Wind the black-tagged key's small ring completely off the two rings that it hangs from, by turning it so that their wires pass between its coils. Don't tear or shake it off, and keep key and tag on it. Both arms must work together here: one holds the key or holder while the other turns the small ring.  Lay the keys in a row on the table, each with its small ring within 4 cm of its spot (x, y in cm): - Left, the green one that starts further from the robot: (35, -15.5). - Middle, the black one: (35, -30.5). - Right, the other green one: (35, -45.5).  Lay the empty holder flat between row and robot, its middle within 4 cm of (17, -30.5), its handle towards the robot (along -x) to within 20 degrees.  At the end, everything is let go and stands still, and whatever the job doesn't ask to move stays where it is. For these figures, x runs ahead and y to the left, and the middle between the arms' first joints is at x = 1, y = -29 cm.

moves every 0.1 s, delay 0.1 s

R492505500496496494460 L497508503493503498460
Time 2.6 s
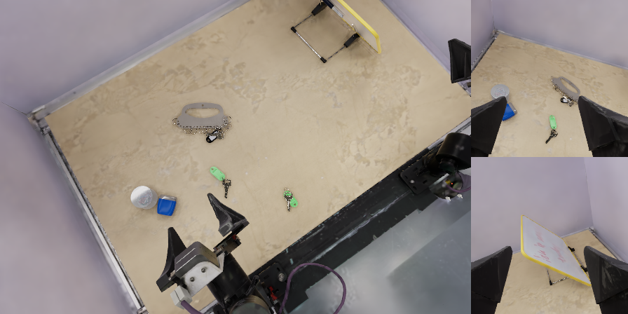C576 R614621343468467589586529542089 L481630261439507579575474561090

R483511500492492488460 L495515507485506496460
R476515499489488482468 L493522510479509494468
R472512495488484481494 L497520512476513493494
R471511492487482482500 L502518512477516494500
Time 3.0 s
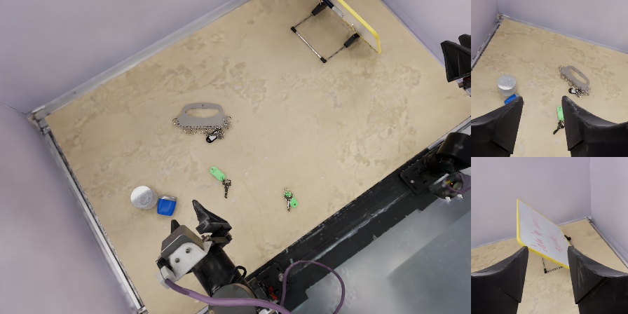C576 R610626345461479590588520543047 L477636262440523577574479564048

R470511491487481483500 L503517511478516495500
R470512491486481483500 L502517510478516495500
R470511491486482483500 L500518509477515495500
R471510489487483483500 L497517508477514495500
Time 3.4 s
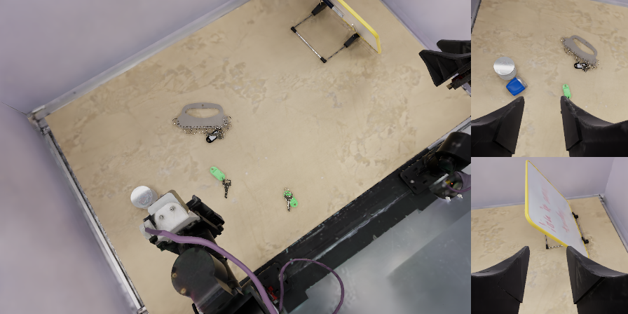C576 R602632344446503584584509553046 L476644266453547575580487559046

R471508488488484484500 L497517507477514495500
R472509484488486485500 L497517506477513495500
R471509480487489485500 L497516506478513495500
R472510475486494487500 L498516506478513495500
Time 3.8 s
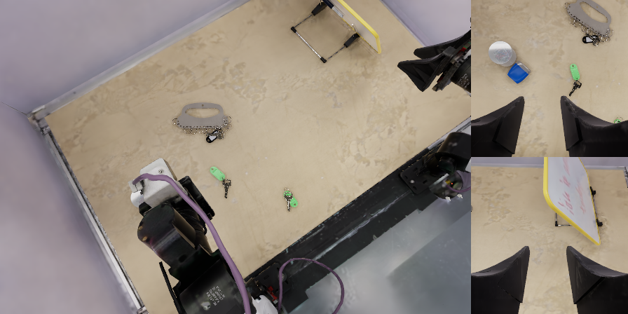C576 R593639342438528573577503564046 L473652269466569564585494552046

R474511473485501488500 L498514505479513496500
R487505483490506494500 L500508503484511498500
R491504484490512496500 L501502499491507500500
R491505483490515497500 L502496496496504501500
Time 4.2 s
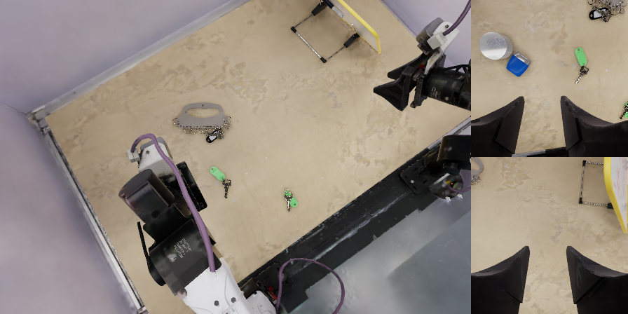C576 R582647333439551561570499571046 L471658271477583551590497544046

R488500481490515499500 L502492496499502502500
R483503479489516498500 L501491498
R485508479488518497500 L500490499
R486505478489517498500 L500491500
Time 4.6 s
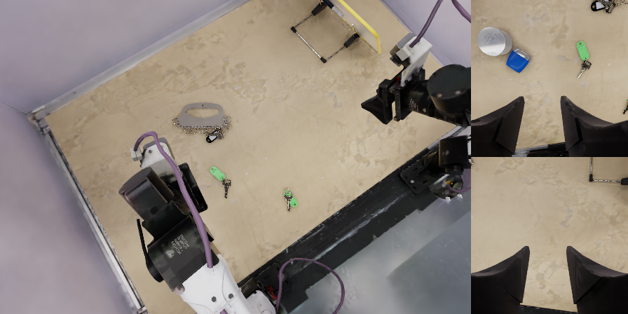C576 R578651326448562559575500566046 L472659270479585549591498542046

R484505477488517498500 L500493500
R484507476488518497500 L501497500
R484507477488517497500
R483509474488516497500
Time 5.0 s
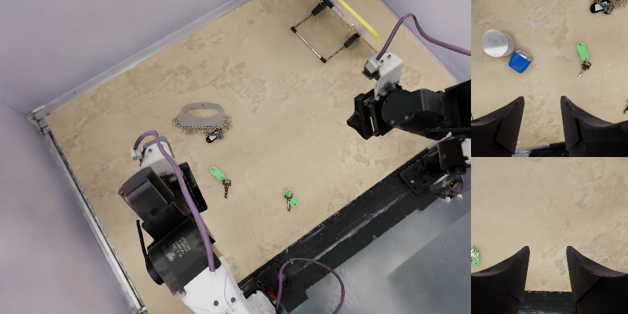C576 R570658316462575555583500556046 L472657270478584550591500541046

R483509473487516496500
R483508472487514497500
R481511469485513496500
R482513467485513495500
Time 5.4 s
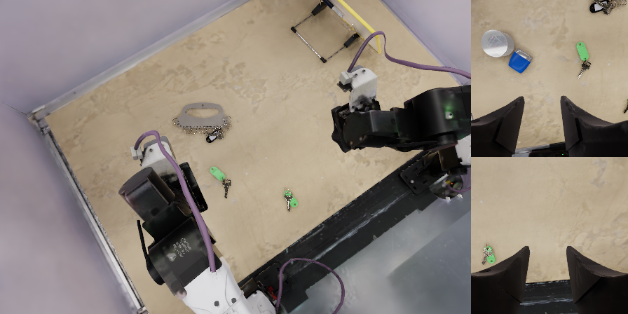C576 R564664309475583550589499545046 L472657270478584550591500541046

R481511467485512495500
R480513466484510495500
R480514465484509495500
R480514465483509495500
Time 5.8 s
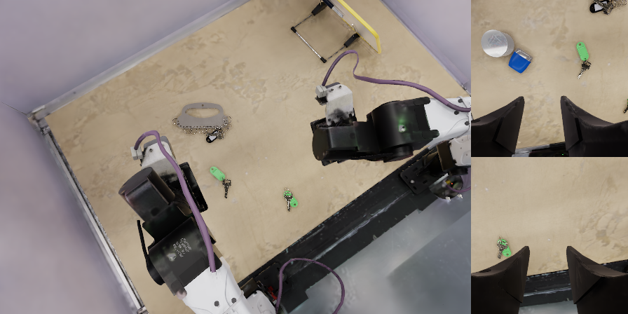C576 R556671300486591540593499537046 L472657270478584550591500541046

R478516464483507495500
R478517464483506495500
R478515465483505495500
R484508471487504497500
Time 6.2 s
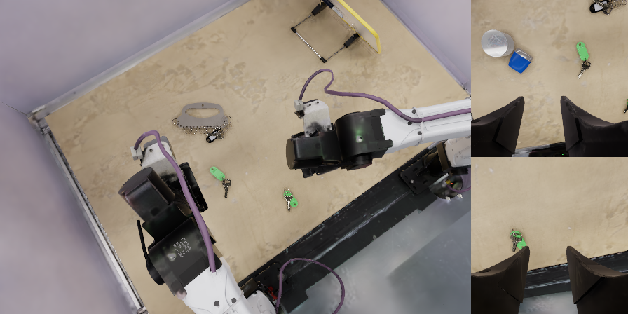C576 R548679292494596526595498531046 L472657270478584550591500541046

R486505474488503497500
R489503477489502498500
R487502478490502499500
R490503481491501498500
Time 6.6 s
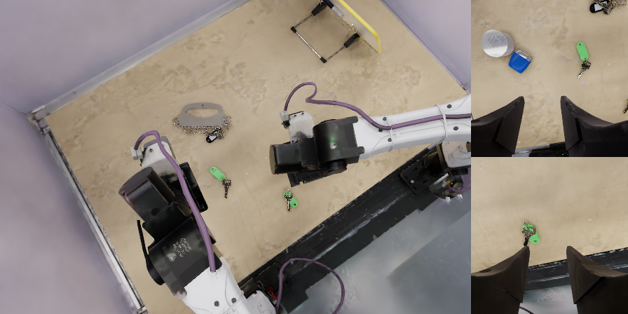C576 R543684286498599515595498530046 L472657270478584550591500541046

R491501483493501499500
R490498485494501500500
R492497487495501500500
R492496487495501500500
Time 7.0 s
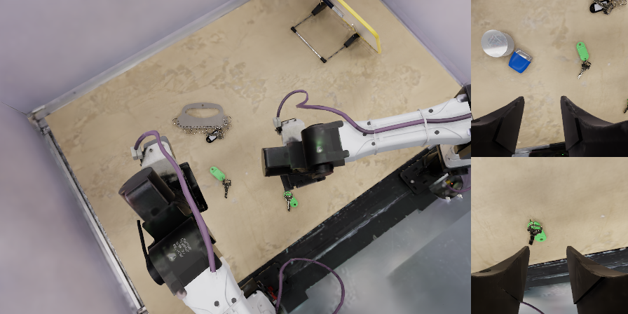C576 R541687283500600510595497530046 L472657270478584550591500541046

R493497488495501500500
R493497488495501500500
R494496489496501500500
R495494491497501501500
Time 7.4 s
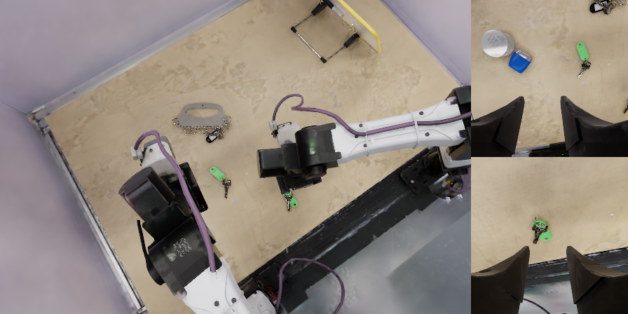C576 R539689281502600505595497530046 L472657270478584550591500541046

R496492493
R497491494
R497491494
R497491495
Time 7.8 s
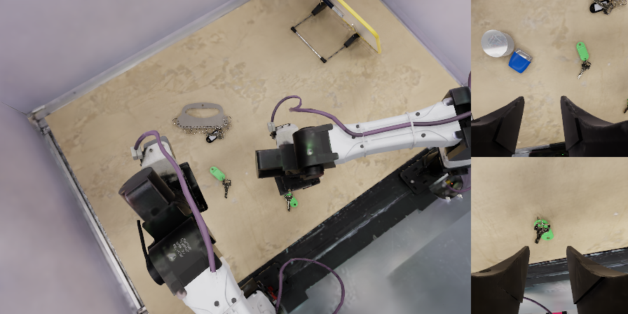C576 R539690280502600504595497530046 L472657270478584550591500541046

R498492495
R501494497
R503496499
R503497500
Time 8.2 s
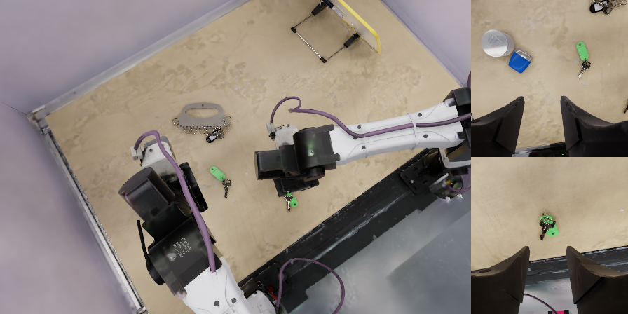C576 R538688279500600503596499529046 L472657270478584550591500541046

R502497500
R501497500
R500497500
R499497500
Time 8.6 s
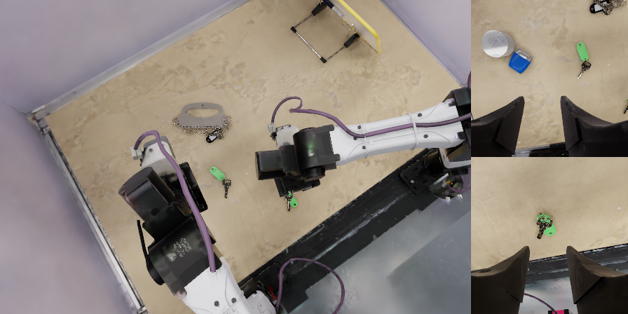C576 R539688278501600503596498529046 L472657271478584550591500541046

R499497500
R499498500
hold
hold
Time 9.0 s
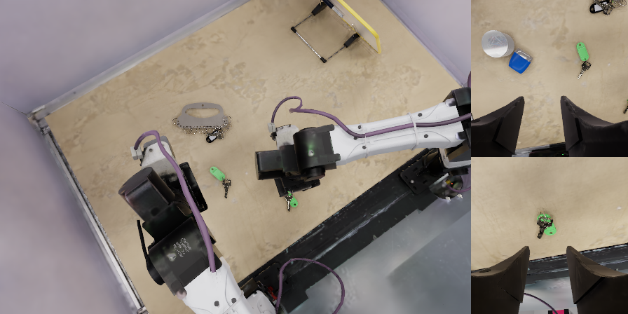C576 R538688278501600503596498529046 L472656271478584550591500541046

hold
R499510500500499501500
R498519499500497501500
R498526498500496500500
R499525499500496500500
R500527499500496499500
R501529499501496498500
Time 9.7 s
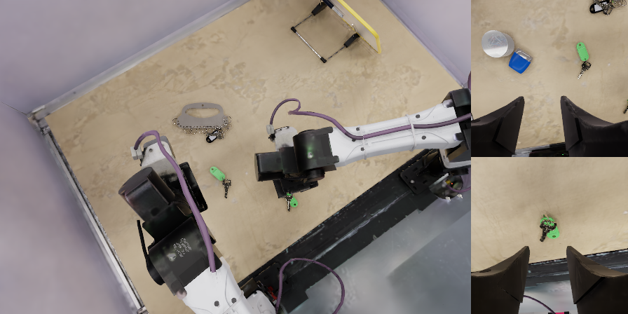C576 R537690278499600503596500530046 L472656271478584550591500541046

R502530499501496497500
R503530500501496497500
R504530501501496496500
R506530502501497496500
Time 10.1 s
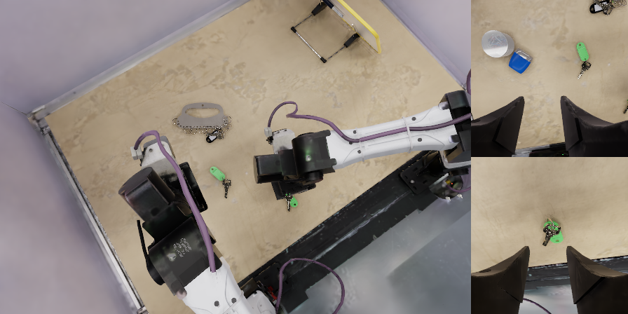C576 R536693277497600503595502531046 L472656271478584550591500541046

R505530502501497496500
R506530502501497496500
R505528502501497496500
R506526502501498496500
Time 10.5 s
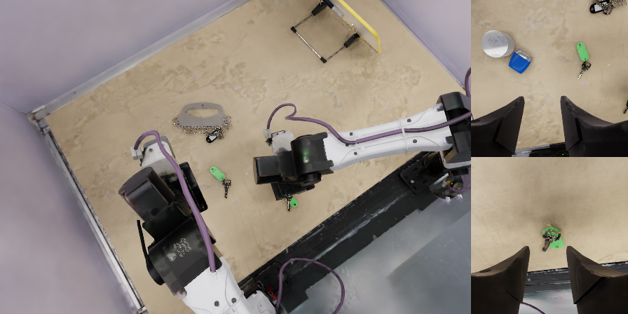C576 R536696277497600503595502531046 L472656271478584550591500541046

R506523502501498496500
R507522502501498496500
R507521502501498495500
R507521502501498495500
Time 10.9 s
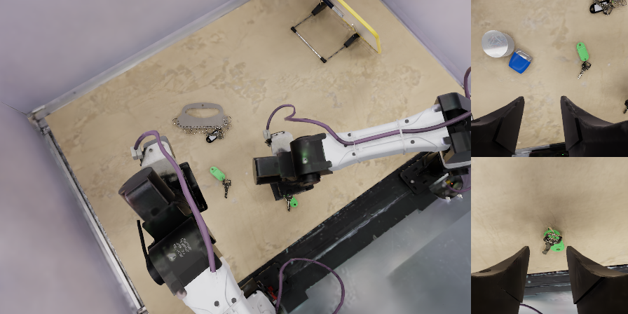C576 R536697277497600503595502531046 L472656271478584550591500541046

R506518502501498496500
R505512502500498497500
R501503501
hold
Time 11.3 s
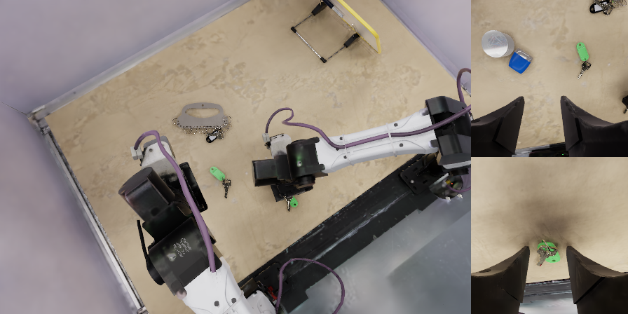C576 R538702277501600503594498533046 L472656271478584550591500541046

R500500501500500500460
R500500501500500500460
R500500501500501500467
R500500501500501500476
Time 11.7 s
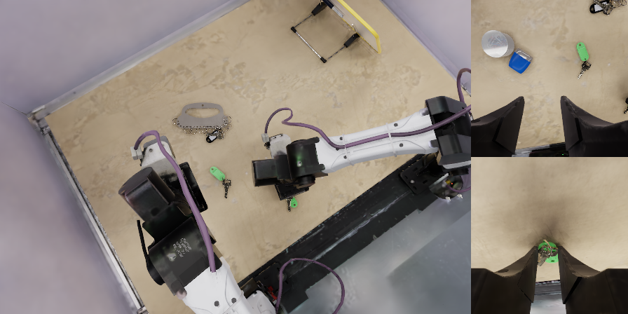C576 R538702277500600503594498534024 L472657271478584550591500541046

R500500501500501500476
R500500501500501500476
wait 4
R500484500
R500469500
R500459500
R503450509500498501490
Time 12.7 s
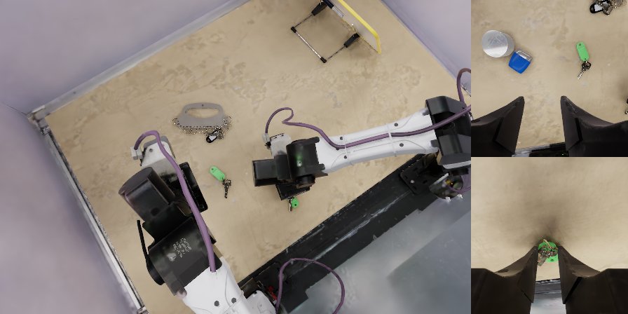C576 R538701278502600503594497534024 L472657271478584550591500541046

R508446517500496502490
R511454516500495502490
R513455524500493503490
R515458529500491504490
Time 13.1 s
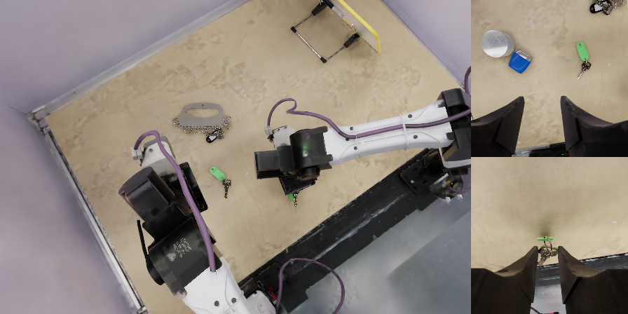C576 R540693280504600503593495536024 L472657271478584550591500541046

R514465526500491503490
R520471531500490502490 L501503502499500499500
R525478533500488501490 L503505504498500499500
R528482535500486501490 L503507505497499498500
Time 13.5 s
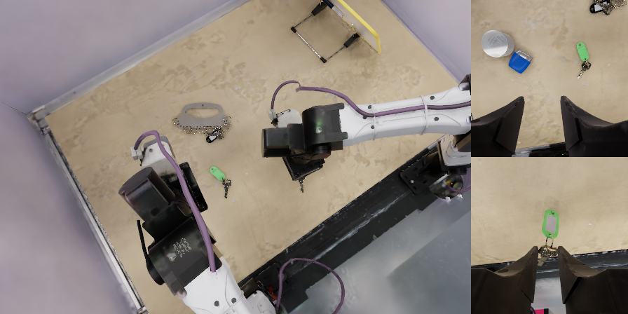C576 R542686288501600503591498541024 L472657271478584550591500541046

R527482538500485502490 L505511507495499497500
R524482539500484504490 L504515509493497497500
R523484539499484504490 L505516510492497496500
R515486527499487505490 L503510508494497498500
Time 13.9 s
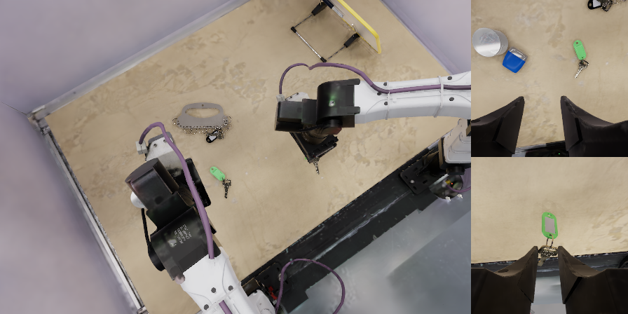C576 R552684299504600503587495550024 L474659272480586547591499541046

R514487528500487505490 L503511509494496497500
R515487529500485505490 L504511512493496497500
R519487535500484505490 L506515516491496496500
R514486529500488505490 L504510513493496497500
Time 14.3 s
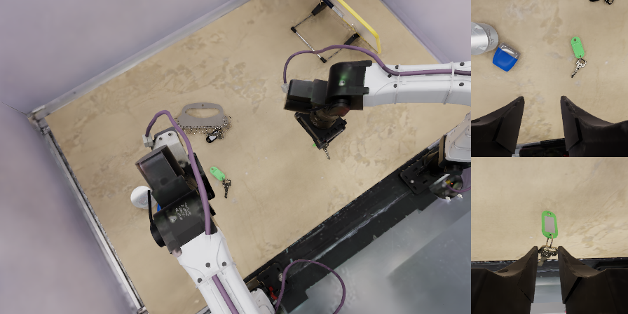C576 R559684310504600502580495559024 L476666275483591539590498543046

R515487530500487506490 L505512513492495497500
R515488530500486505490 L507514514490494496500
R519490534500485505490 L510519519488494495500
R518492540501485505490 L513527520484493493500
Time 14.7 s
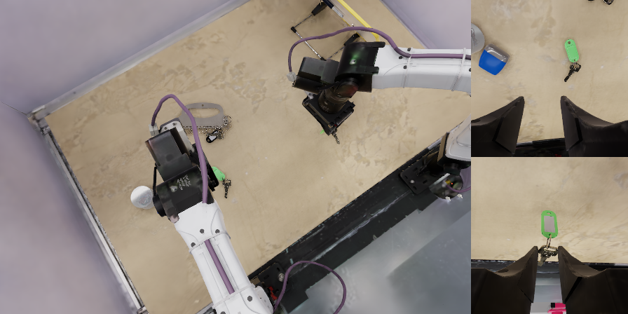C576 R565684320504600501574496567024 L479671281487594531589497546046

R517496540501485505490 L515530518482492492500
R511496532501485505490 L513523514484493493500
R505500529501487505490 L514524514484493493500
R501504528501488505490 L515524514483493492500
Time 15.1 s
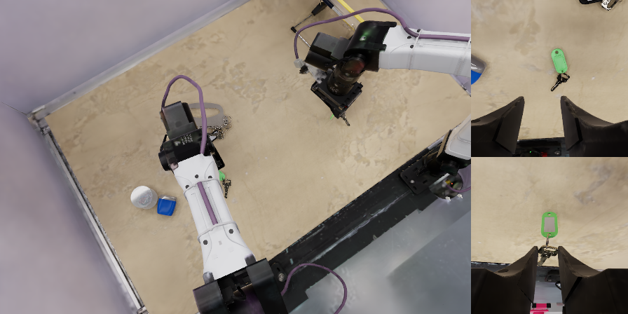C576 R571685332504600501568497573024 L483682288493599516586498550046

R499506524501490504490 L513521512484493493500
R494515524500492503490 L510514504487495495500
R489521522500493503490 L507503495492497497500
R488517516500494503490 L505494492495498498500
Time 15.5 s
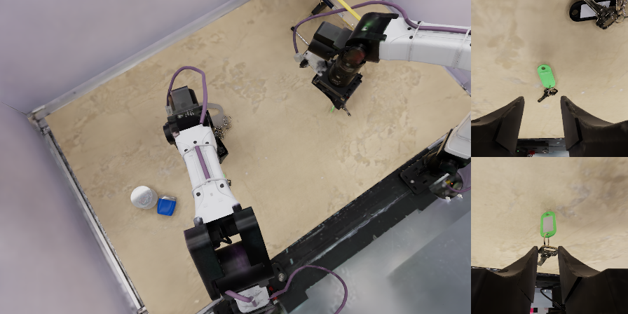C576 R573688338502600502562497578024 L485690294498600505583499555046

R484515515501496504490 L503493494496499499500
R482511514501497505490 L503493495497500499500
R481511514501498504490 L502493495497500499500
R482511512501499504490 L502495495497500499500
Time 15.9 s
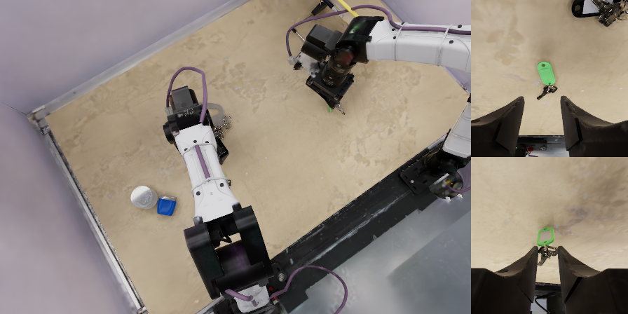C576 R571693341502600501560498580024 L486689294499600503583499556046

R485509510500499503490 L502497495
R484503511501499505490 L502499496
R483500512502499505490 L501501498
R484500512502499505490
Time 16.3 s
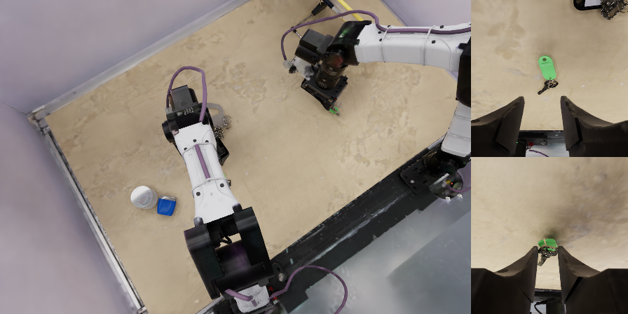C576 R569699342504600500559498580025 L486688292499600501583500556046

R484501511502499505490
R485501511502499505490
R486498510502499505490
R487496510502499505490
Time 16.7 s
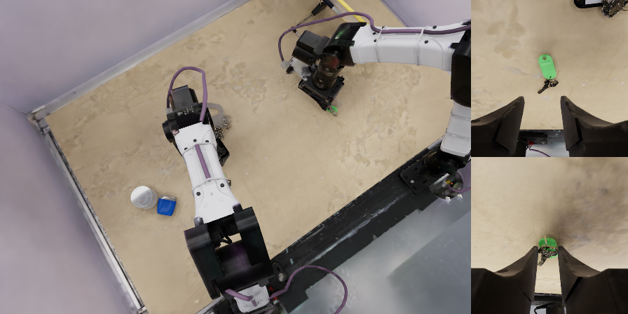C576 R568701343503600500559498581025 L486688292500600501583500556046

R488494509502500505490
R488493509502500505490
R489493508502500504490
R489493508501500504490
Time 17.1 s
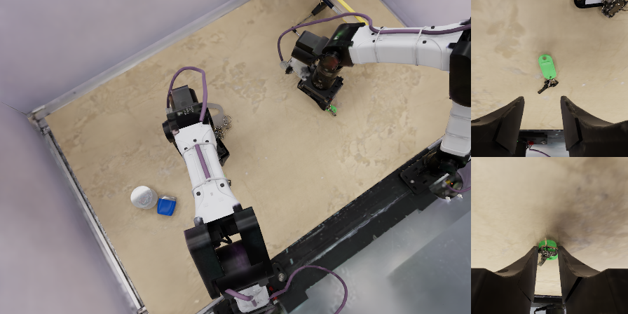C576 R567701344503600501559498581025 L486688292500600500583500556046

R491494507501500504490
R495497504
hold
hold
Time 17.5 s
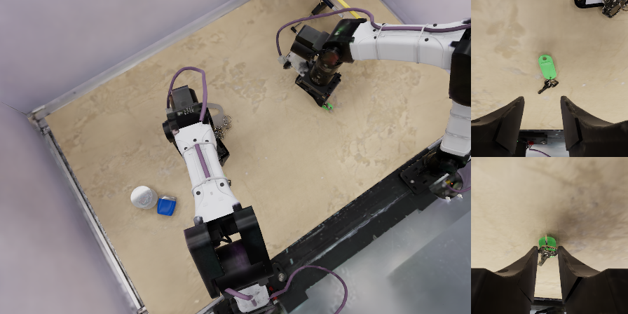C576 R565700346499600502560499580025 L486688292500600500583500556046

hold
hold
L506510496500502500480
L511518493500504500480
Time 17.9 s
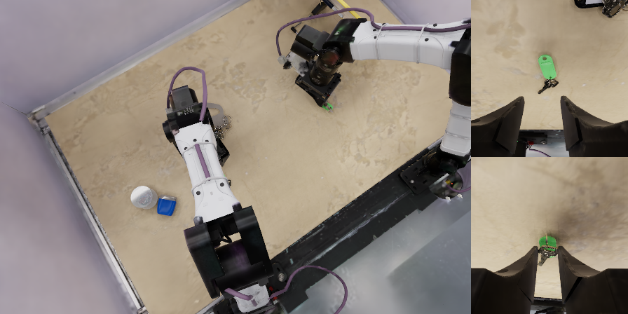C576 R565700346499600501559499580025 L486688292500600500583500556043

L514524490500505500486
L512519491500505500500
L507514496502504501500
L504510499504503501500
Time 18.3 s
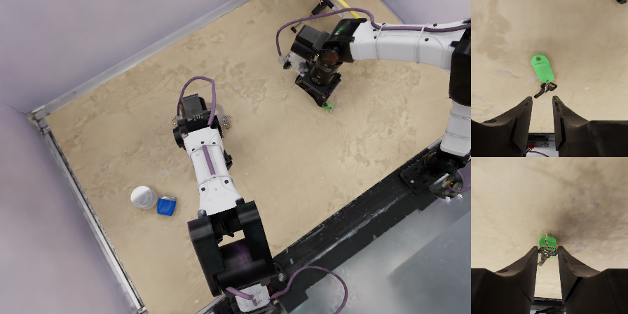C576 R565700346499600501559499580025 L490695289501600497585501553026

L505511497503503501500
L505510495502503501500
L504506497502503501500
L502505498503503501500
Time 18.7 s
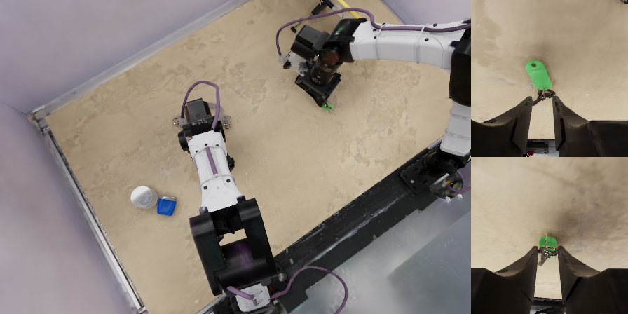C576 R565700346499600502559499580025 L492698289501600498585501552026

L501506498502502501500
L501507497
L501506497
L501505496
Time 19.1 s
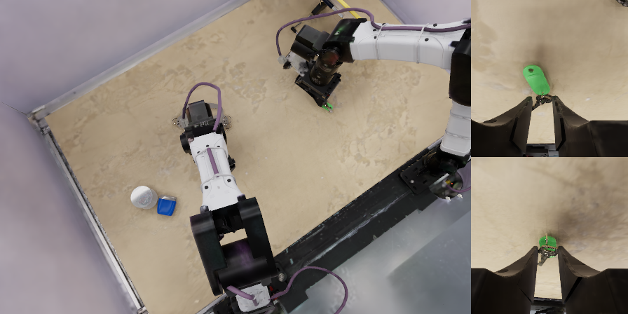C576 R565700346499600502559499580025 L492700289500600500585500552026

L501504495
L501503495
L501502495
L501502495
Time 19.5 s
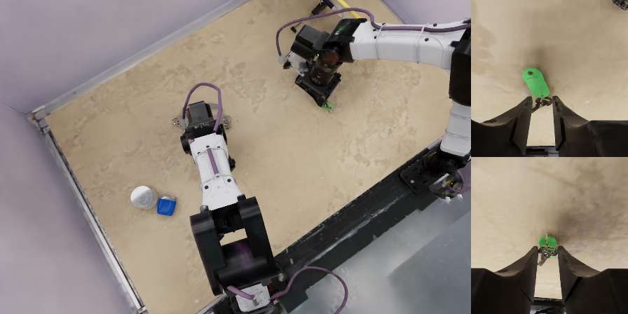C576 R565700346499600502559499580025 L492701289500600500585500552026

L501501495
L500499498
L500497500
L499497501
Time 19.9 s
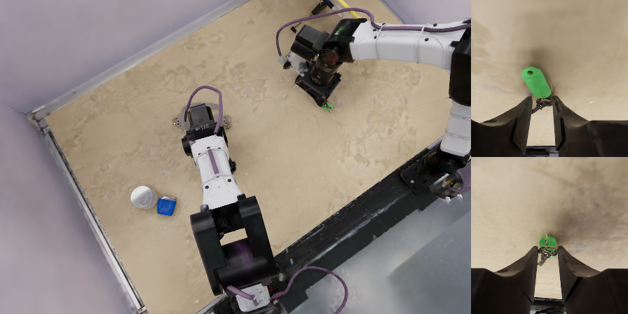C576 R565700346499600502559499580024 L492702288500600499586500551026

L499497501
L499497501
L499497500
L500498500
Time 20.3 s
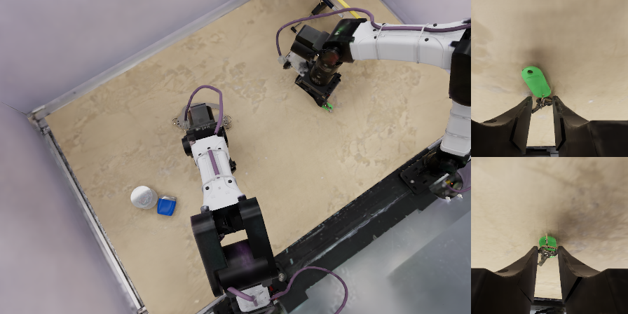C576 R565700346499600502559499580024 L492702288500600500586500550026

hold
hold
L500501499500500500474
L500501499500500500474
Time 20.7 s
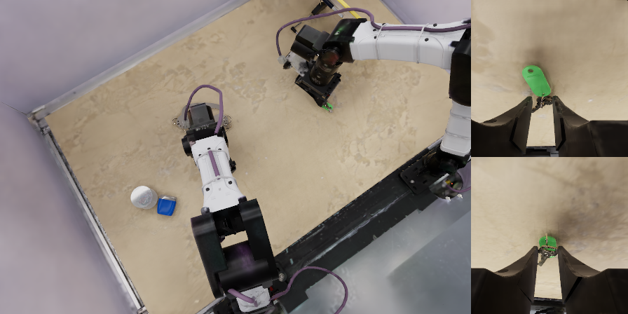C576 R565700346499600502559499580024 L492701288500600500586500550026

L500501500500500500484
hold
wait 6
R500500500500500500516 L500485501
R500500500500500500516 L500470501
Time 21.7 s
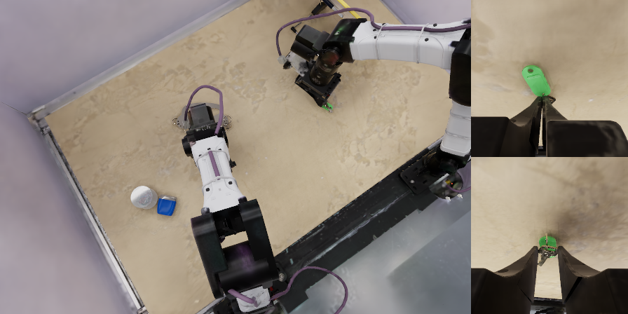C576 R565700346499600502559499580025 L492701288500600500586500550003

R500501500500500500515 L500459502
R500494498 L503456510
R500486496 L506461513
R501478493501498502500 L511476515497500499498
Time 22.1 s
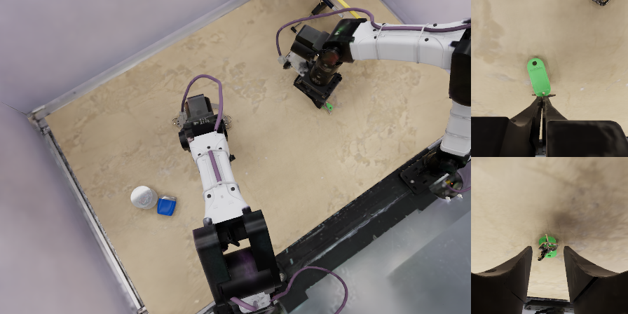C576 R565700346499600502559499580039 L491692292498600505587499550003

R501470490502497504500 L513488514495499498498
R501459485504495508484 L514508515493498498498
R503454480505492510484 L515522517492497498498
R505455474506489512488 L515531518493497498498
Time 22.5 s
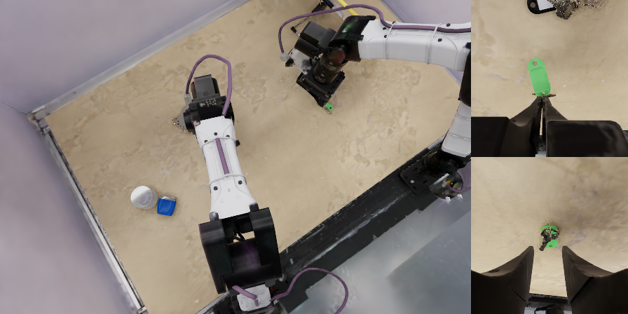C576 R565696345496600503559500581035 L494686299498600507588499547003

R506459472507487514500 L515533519495496499498
R507465470508485516500 L513532519497496499498
R504468471509484519500 L511529521499496500498
R499469475509483522500 L506520518501496500498
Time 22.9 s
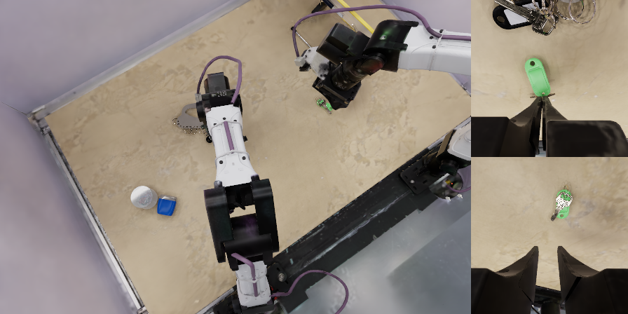C576 R569683336485599508550500586024 L499696303499600500588501547003

R496470477509483524500 L502512513501496500498
R494472481508484525500 L500505508501497500498
R493473482508484525500 L499503505500497500498
R491474485506484526500 L499503504
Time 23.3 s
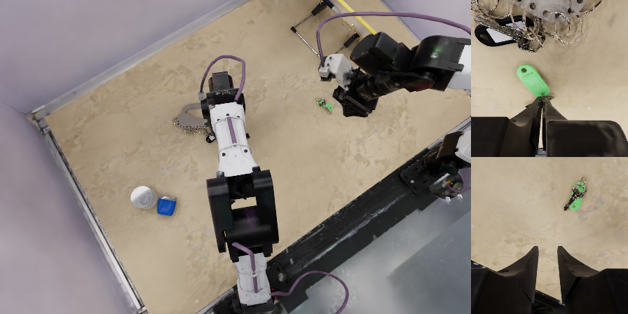C576 R572675328465593512537502593024 L501700306499600500588501548003

R490475487505483526500 L499503504
R489477489504483527500 L499503503
R490477492503483528500 L500504501
R490477495502484529500 L500503499
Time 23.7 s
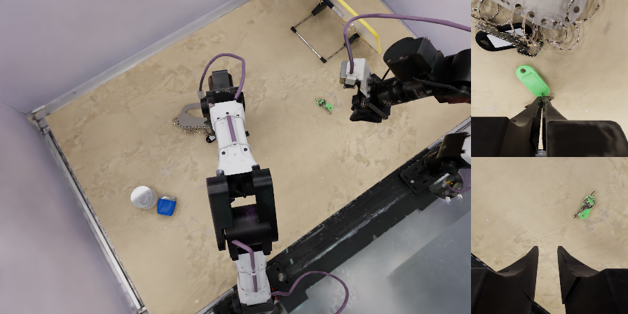C576 R573670323442581509522505597024 L500700307499600501587500549003

R489475495501483530500
R488474493502482530500
R489473491502482530500
R490472490502481530500
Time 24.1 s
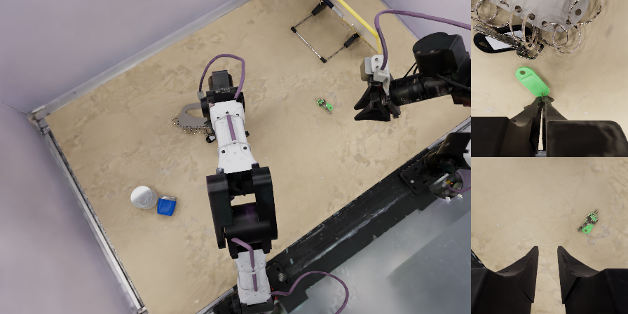C576 R574666322426567503512509599024 L500701307499600500587500550003

R490470489502481531500
R491470489503481531500
R492470488503480531500
R493473490504484524500
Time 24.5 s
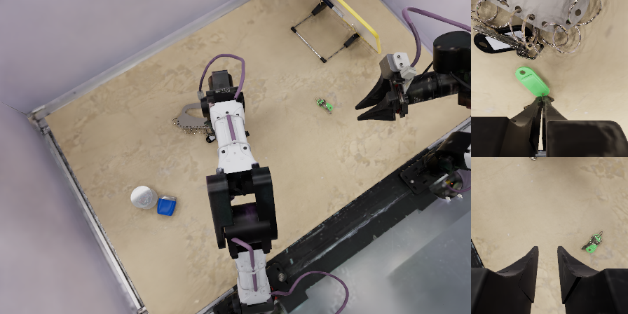C576 R574662320411545491496512599024 L500701308499600500587500550003

R494473490504484523500
R495475490504485522500
R498478492503487521500
R499478492503487520500
